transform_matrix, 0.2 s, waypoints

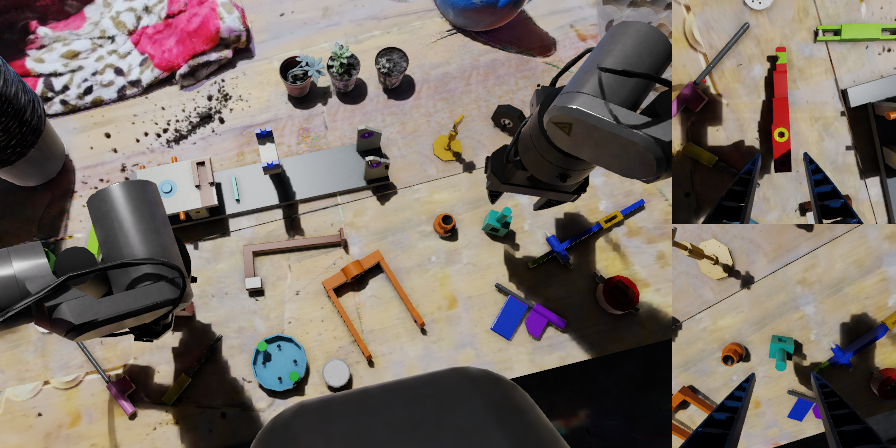R 356 -309 109, 0 0 -100, -36 -93 0, 55. L 331 198 76, 7 24 -97, 97 -25 1, 41. Camera 144 -7 841, 30 -6 -95, -21 -98 0
right matrix: 0.931 -0.365 -0.001 0.356 -0.365 -0.931 -0.001 -0.309 -0.001 0.002 -1.000 0.109; gripper: 0.055
left matrix: 0.240 0.968 0.072 0.331 0.937 -0.250 0.244 0.198 0.254 0.009 -0.967 0.076; gripper: 0.041

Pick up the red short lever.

right matrix: 0.931 -0.365 -0.005 0.355 -0.365 -0.931 -0.001 -0.309 -0.004 0.003 -1.000 0.109; gripper: 0.054
left matrix: 0.237 0.969 0.066 0.331 0.937 -0.246 0.247 0.203 0.256 0.003 -0.967 0.061; gripper: 0.040
